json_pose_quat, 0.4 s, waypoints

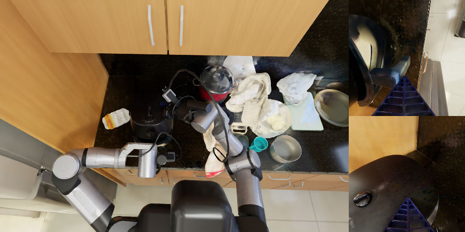R 546 119 264, 50 72 -48, 83 -56 0, 0. L 315 162 118, 26 2 -96, -96 -5 -27, 0. Camera 57 36 1122, 44 2 -90, 3 -100 -1
{"right": {"position": [0.546, 0.119, 0.264], "rotation": [0.238, -0.761, -0.402, -0.451], "gripper": 0.000}, "left": {"position": [0.315, 0.162, 0.118], "rotation": [0.099, -0.720, 0.681, -0.091], "gripper": 0.000}}

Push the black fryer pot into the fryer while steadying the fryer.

{"right": {"position": [0.546, 0.119, 0.261], "rotation": [0.237, -0.762, -0.402, -0.450]}, "left": {"position": [0.330, 0.163, 0.116], "rotation": [0.109, -0.721, 0.677, -0.102]}}
